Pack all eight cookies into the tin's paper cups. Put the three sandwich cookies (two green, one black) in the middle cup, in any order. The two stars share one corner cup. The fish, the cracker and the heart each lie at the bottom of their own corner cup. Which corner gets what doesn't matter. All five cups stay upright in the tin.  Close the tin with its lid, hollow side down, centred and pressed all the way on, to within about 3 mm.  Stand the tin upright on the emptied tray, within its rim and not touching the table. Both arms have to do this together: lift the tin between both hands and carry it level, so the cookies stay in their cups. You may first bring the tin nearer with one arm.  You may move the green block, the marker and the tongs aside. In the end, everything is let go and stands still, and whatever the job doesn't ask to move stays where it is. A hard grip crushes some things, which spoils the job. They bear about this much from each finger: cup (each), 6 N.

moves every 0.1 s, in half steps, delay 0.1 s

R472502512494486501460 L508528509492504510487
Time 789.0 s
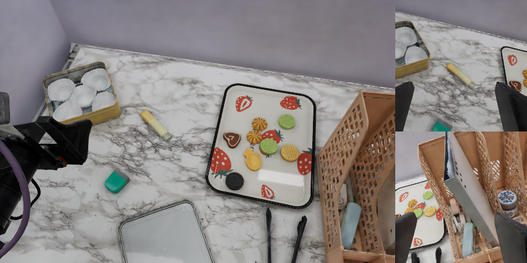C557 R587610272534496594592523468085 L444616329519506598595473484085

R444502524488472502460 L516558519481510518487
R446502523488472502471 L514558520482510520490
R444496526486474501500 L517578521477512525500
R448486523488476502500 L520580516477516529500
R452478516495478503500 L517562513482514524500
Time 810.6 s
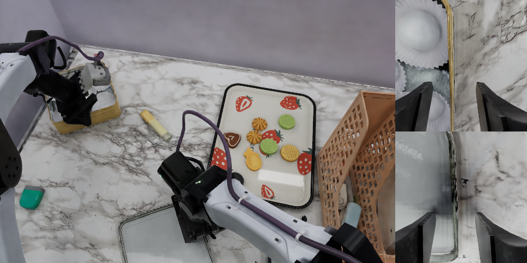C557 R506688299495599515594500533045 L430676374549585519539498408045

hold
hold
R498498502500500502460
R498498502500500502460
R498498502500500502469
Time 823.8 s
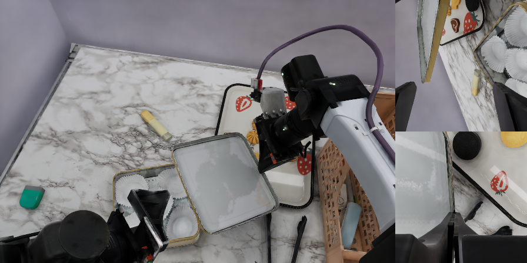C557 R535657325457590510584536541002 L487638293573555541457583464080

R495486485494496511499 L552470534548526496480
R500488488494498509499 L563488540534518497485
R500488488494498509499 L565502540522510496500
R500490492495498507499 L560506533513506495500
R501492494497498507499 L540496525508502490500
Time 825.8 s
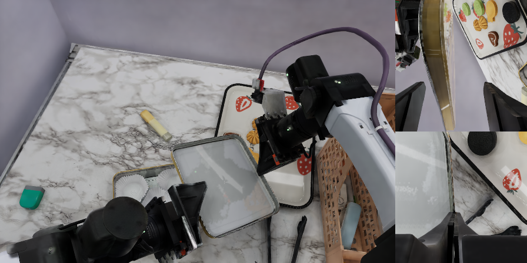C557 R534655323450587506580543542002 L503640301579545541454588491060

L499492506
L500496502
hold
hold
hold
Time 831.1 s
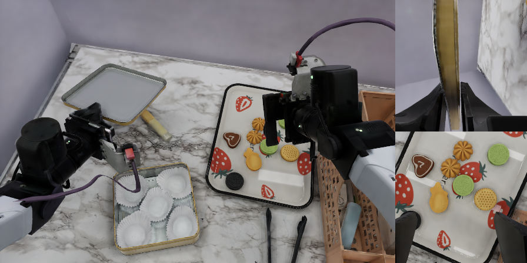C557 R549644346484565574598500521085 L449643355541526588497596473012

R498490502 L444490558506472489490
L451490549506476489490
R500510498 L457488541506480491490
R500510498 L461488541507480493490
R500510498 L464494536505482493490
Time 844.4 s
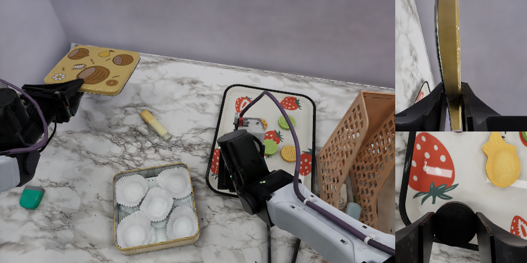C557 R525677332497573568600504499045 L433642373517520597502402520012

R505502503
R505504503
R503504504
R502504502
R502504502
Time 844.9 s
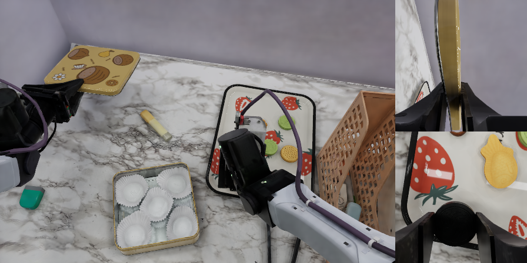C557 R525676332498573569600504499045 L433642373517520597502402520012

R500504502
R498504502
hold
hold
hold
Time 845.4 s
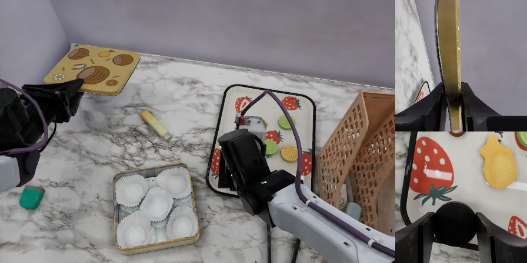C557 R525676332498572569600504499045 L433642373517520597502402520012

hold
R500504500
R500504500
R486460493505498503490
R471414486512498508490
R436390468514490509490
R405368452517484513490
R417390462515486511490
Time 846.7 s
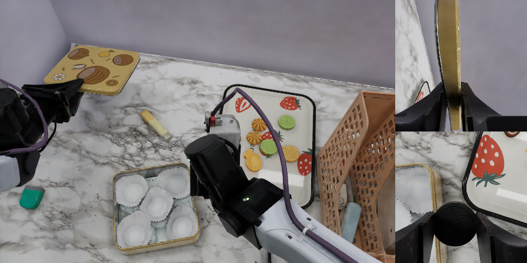C557 R506660323485567573599509512045 L433642373517520597502402520012

R429496461493488495490
R424500456493488495490
R431500461493488495490
R441498463495488497490
R455496470496490499490
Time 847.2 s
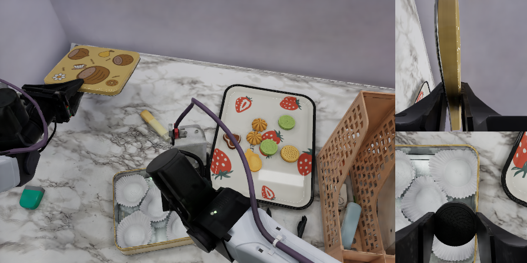C557 R493661316479569570597508521045 L433642373517520597502402520012

R458494474498492498490
R458494476498492500490
R461494477500492500490
R467494480500494500490
R470492484500494500490
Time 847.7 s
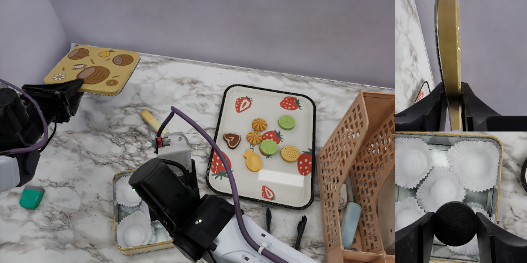C557 R487661312476570568596507526045 L433642373517520597502402520012

R471492488
R469490488500494500490
R469490488
R475490487
R482492489
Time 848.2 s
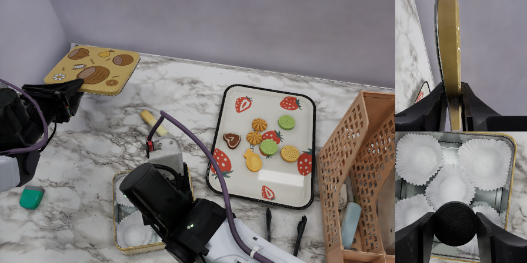C557 R483661310475569567596507528045 L433642373517520597502402520012

R486492491
R489492494
R489492494
R489492494
R491494494
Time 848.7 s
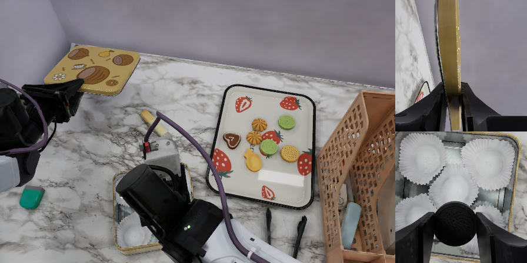C557 R482661310474569567595507529045 L433642373517520597502402520012

R495496495
hold
hold
hold
hold
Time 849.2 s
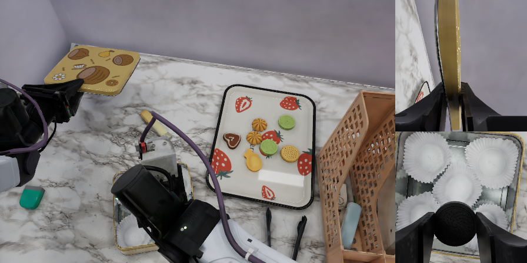C557 R481660309474570567595507529045 L433642373517520597502402520012

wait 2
R494518511497500496490
R488536521494500493490
R489536518494500493490
R498544519492500491490
R504538518494500493490
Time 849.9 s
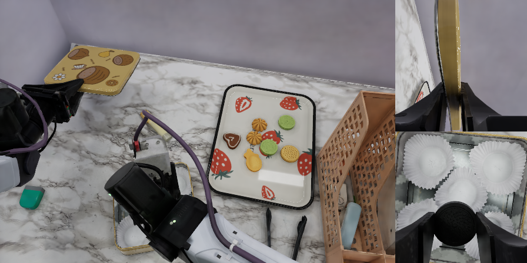C557 R479665311476572566595505529045 L433642373517520597502402520012

R500528522495502497490
R500520518
R502520518
R504516518498500498490
R502516518
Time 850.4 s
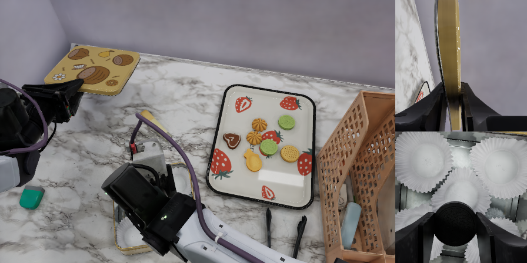C557 R478670313479574564596503529045 L433642373517520597502402520012

R500516518498500498490
R502516518
R502516518
R505514515498502498490
R505508513
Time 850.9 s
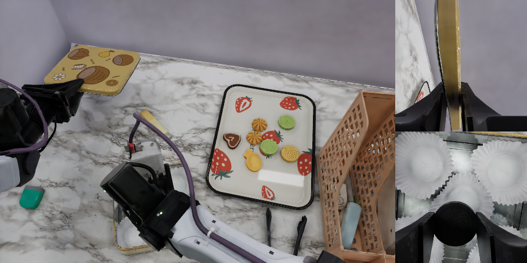C557 R477674314480575563596502528045 L433642373517520597502402520012

R505504513
R508500511
R510502508
R510502508
R512502508
R509502506
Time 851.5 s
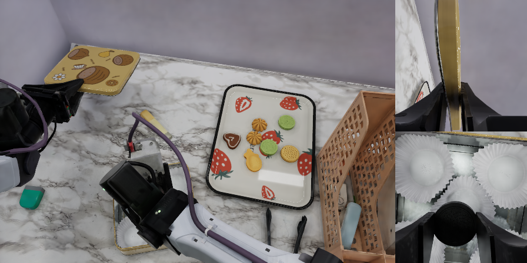C557 R476674315480575563596502528045 L433642373517520597502402520012

R507502503
hold
R497502496
R497502496
R497502496
hold
R498514498498498498490
R500528500497498496490
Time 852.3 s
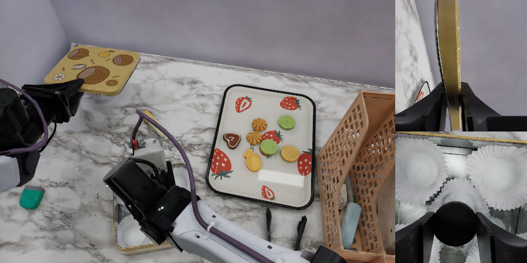C557 R477674316481575563596502527045 L433642373517520597502402520012

R500536500495498495490
R500538500495498495490
R498530502
R496518503500498498490
R497506505502500500514
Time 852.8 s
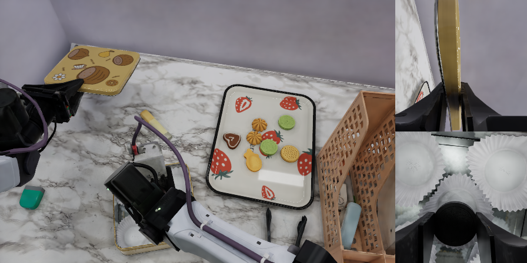C557 R478681315483578560596500527045 L433642373517520597502402520012

R495500507502500500507
R495498507502500500505
R495498507
hold
hold
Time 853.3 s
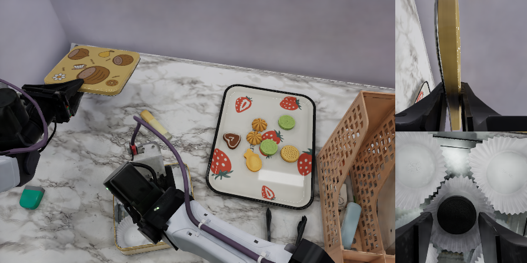C557 R477681316483578560596500527051 L433642373517520597502402520012

hold
R502470502505500505511
R502438502510500508511
R518400511513504516508
R535364521518508521500
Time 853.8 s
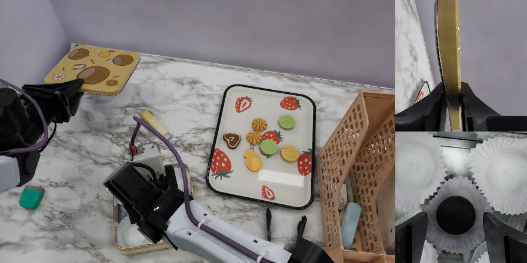C557 R477681316483578560596500528061 L433642373517520597502402520012

R558374535518510517500
R577408546513512512500
R587458548505510503500
R567496527500506498500
R560504525498504498500
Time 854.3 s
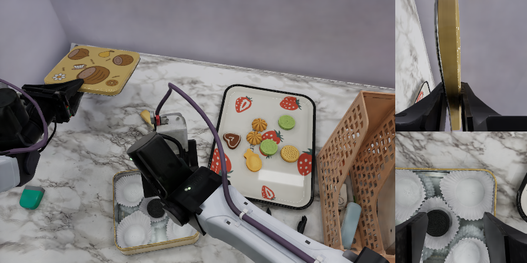C557 R488664326483571568598505520061 L433642373517520597502402520012

R557494527500504500500
R564490536500504502500
R555488528
R560488533503504504500
R558486533505504503500
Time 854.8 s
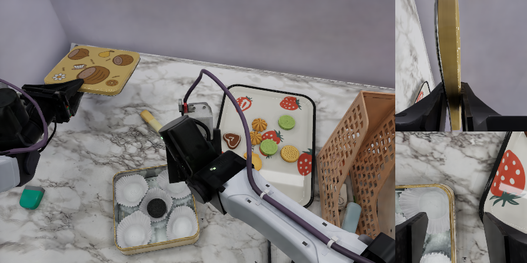C557 R501666333489573567599503514061 L433642373517520597502402520012

R561484539505504503500
R544480528505502505500
R552480534505504505500
R555482538507504505500
R562482545507504505500
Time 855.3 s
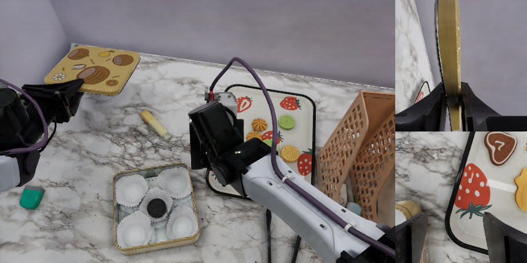C557 R513667340493574567600502508061 L433642373517520597502402520012

R544482536507502505500
R549484541507502505500
R548486543509502504500
R554486552509502504500
R540486545509502504500
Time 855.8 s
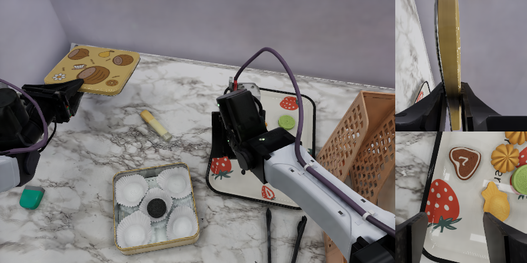C557 R525667347496574568600502504061 L433642373517520597502402520012

R545488552509504504500
R547492552509502502500
R555492558509502502500
R538492547509500502500
R547494550509502502500
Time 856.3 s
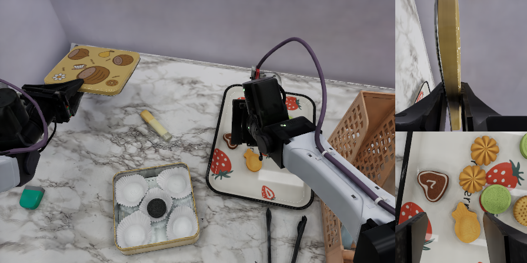C557 R537667355500573569600501498061 L433642373517520597502402520012

R547498552509502502500
R553500559509502502500
R536500548509500504500
R544506548509500502500
R547508550509498502500
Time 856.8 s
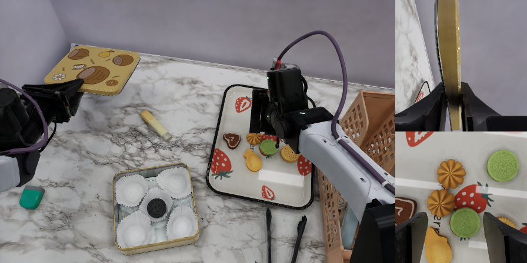C557 R549669363504572569600500494061 L433642373517520597502402520012

R548510558509498502500
R536508548509498502500
R535508542509500502500
R526506538509502502500
R522500538509502502500
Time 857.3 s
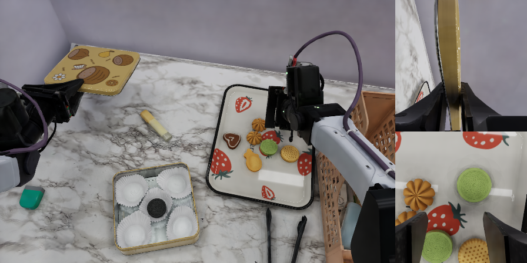C557 R559674370507572569600500491061 L433642373517520597502402520012

R518500537509502502500
R514500530509500502500
R513498524507500503500
R513498522507502503500
R511494524509502502500
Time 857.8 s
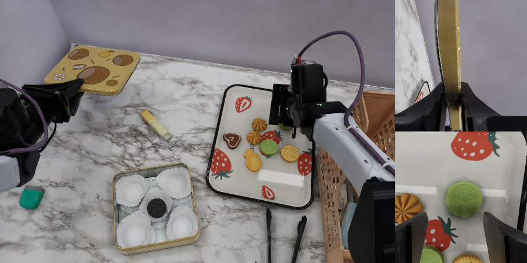C557 R563677374508572569599500489061 L433642373517520597502402520012

R509496523507500503500
R511498522507500503500
R508494521507500503500
R505494513507500503500
R498490511507498503500
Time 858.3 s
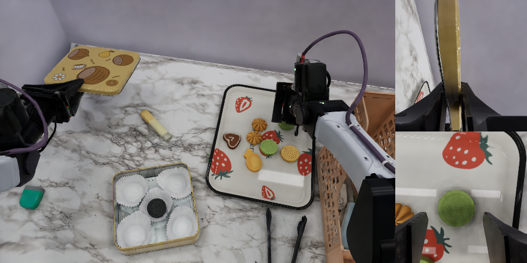C557 R565678376509571569599500487061 L433642373517520597502402520012

R496490511507498503500
R496490511507498503500
R494490511507498503500
R496490509507498503500
R497492507
R499494504
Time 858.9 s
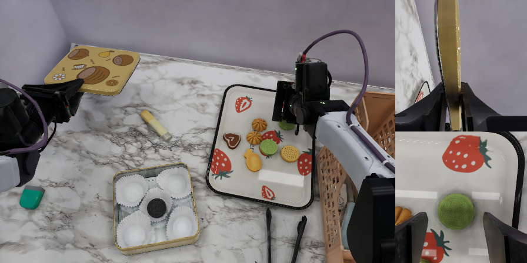C557 R565677377509570571599500488061 L433642373517520597502402520012

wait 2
R501502496
R501502496
R501502496
R501502496
R501502496
R501502496
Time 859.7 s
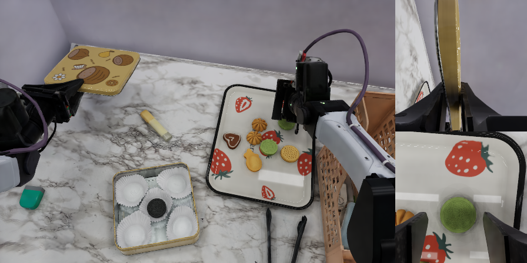C557 R565677378508569572599501488061 L433642373517520597502402520012

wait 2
R500494500
R500494500
R500494500
R500512500498500500500
R500524500496500499500
R500534500494500499500
R500534500
R500542500494500499500
R500548500492500500500
R500552500492500500500
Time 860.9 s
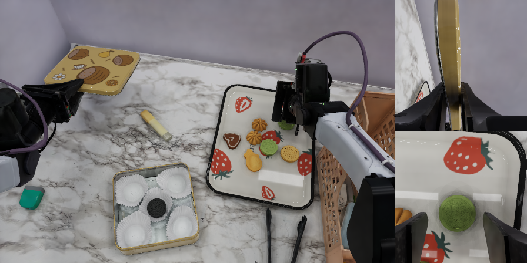C557 R565678377508570571599501488061 L433642373517520597502402520012

R500554500492500500500
R500550502492500500500
R500546502492500500500
R501542504494500499500
R499532504
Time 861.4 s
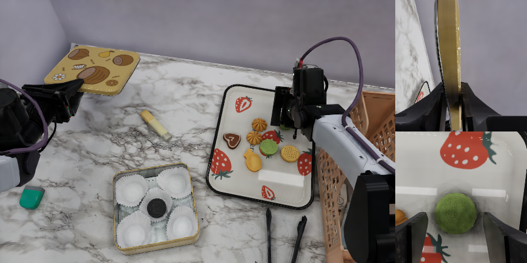C557 R565684376508572568599500488061 L433642373517520597502402520012

R499524506
R499518506
R499518506
R499518506
R499518506
R497514507
R497508507
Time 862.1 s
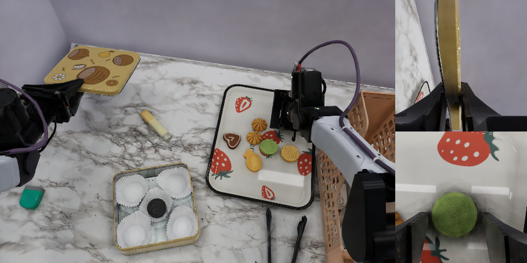C557 R565686376508573567599500488061 L433642373517520597502402520012

R498506502
R500506500
R500506498
R499506496
R499506496
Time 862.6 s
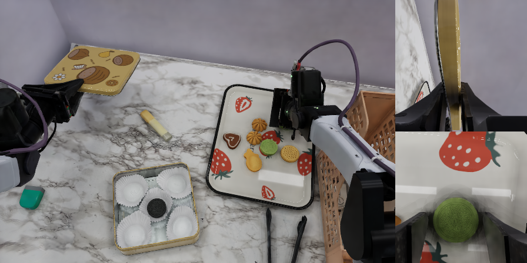C557 R565686378508573568599500488061 L433642373517520597502402520012

R499506496
R499506496
R499506496
R501506496
R501506496
R501508496
R499512496
R499512496496500501473
R499512496498500500473
R501512496496500501480
R501512494496500501490
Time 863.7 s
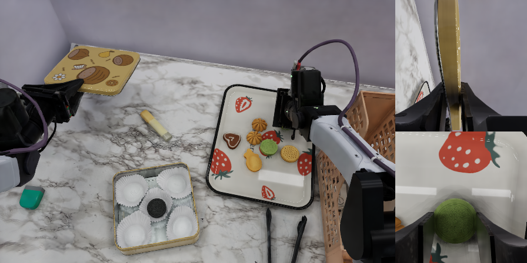C557 R565686378508573568599500488045 L433642373517520597502402520012

R501512494496500501490
R499510494496500501490
R501488494500500500490
R501466494504500501490
R501444494508500500490
R500424492511500502490
R477386476515502503490
R453348461519502504490
R457350470521502504490
R463360491525502503490
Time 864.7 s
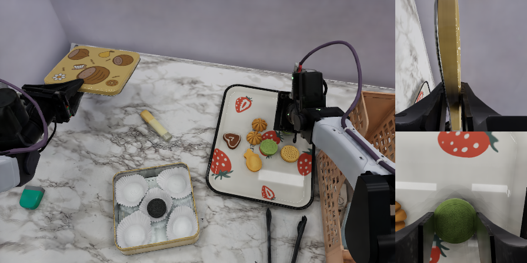C557 R564683373508574567599500488045 L433642373517520597502402520012

R445366483525502503490
R428378457521502504490
R413390442519500504490
R403386442522498506490
R410390449522498506490
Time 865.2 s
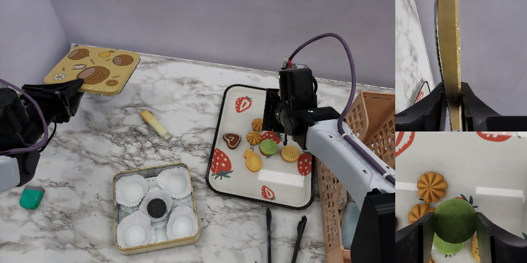C557 R552672366504571570600502492045 L433642373517520597502402520012

R444410466519502504490
R449426468517504505490
R443434463515502505490
R431436451513500505490
R437426462515500505490
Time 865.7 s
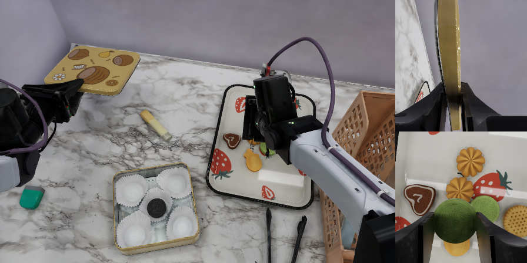C557 R539669357501571570600502496045 L433642373517520597502402520012

R435422462518500507490
R439424459518500507490
R434432448515498505490
R445432458515500505490
R441430459518498507490
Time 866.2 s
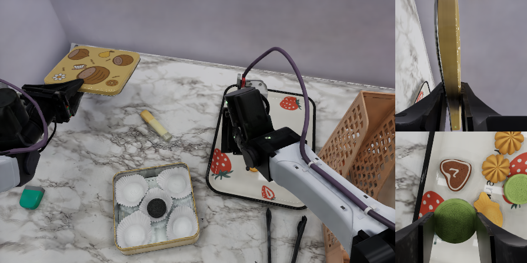C557 R525667349497571570600503502045 L433642373517520597502402520012

R440432457516500507490
R435436450516498507490
R443434461516500507490
R442436457516498509490
R444434456516500509490
